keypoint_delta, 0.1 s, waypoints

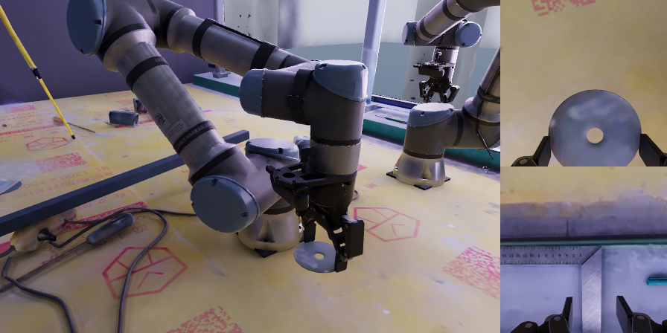R 689 326 1334, 0 100 0, -60 0 80, 47. L 127 386 519, 0 100 0, -43 0 91, 87. Camera 477, 0 39 92, 100 0 0

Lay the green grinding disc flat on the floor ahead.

R499499499504501498499501505 L430440470507500485493500515
